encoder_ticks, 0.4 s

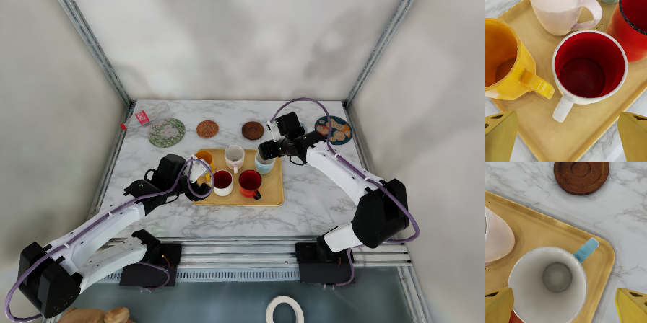R joints 28 87 68 -36 0 4, 354 -127 160, 51 26 -82, 39 -92 -5, 71. L joints -31 56 36 -27 8 10, 229 129 135, 48 -48 -73, -70 -71 1, 69. Camera -109 -6 852, 50 -1 -86, -1 -100 1
2364,3038,2819,1639,2043,2094,71,1693,2689,2456,1743,2134,2156,69

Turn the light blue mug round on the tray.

2287,3190,2955,1677,1979,2246,72,1693,2689,2456,1743,2135,2156,70
